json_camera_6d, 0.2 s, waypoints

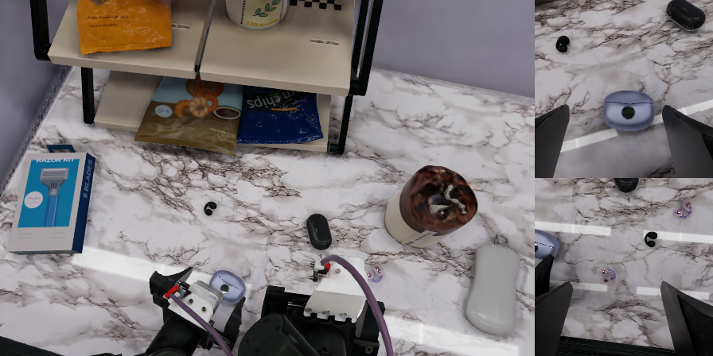R 67 196 603, 9 -35 93, 99 12 -5, 90. L -84 178 706, 44 -67 60, 88 44 -16, 92. Camera 777, 0 -39 -92
{"right": {"position": [0.067, 0.196, 0.603], "rotation": [0.092, -0.930, -0.357, 0.991, 0.119, -0.055], "gripper": 0.090}, "left": {"position": [-0.084, 0.178, 0.706], "rotation": [0.160, -0.598, -0.785, 0.882, 0.444, -0.159], "gripper": 0.092}}

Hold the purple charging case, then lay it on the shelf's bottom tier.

{"right": {"position": [0.067, 0.196, 0.605], "rotation": [0.090, -0.929, -0.358, 0.992, 0.117, -0.056], "gripper": 0.090}, "left": {"position": [-0.078, 0.180, 0.705], "rotation": [0.148, -0.594, -0.791, 0.883, 0.440, -0.164], "gripper": 0.093}}
